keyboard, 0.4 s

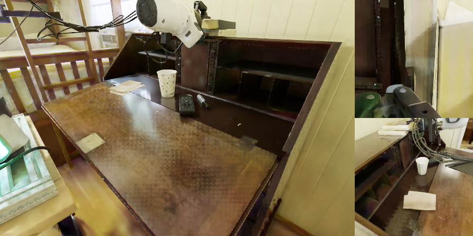R 118 7 796, 57 11 81, 7 -99 9, 56. Camera 286, 0 48 88, 100 0 0

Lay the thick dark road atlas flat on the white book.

> x1
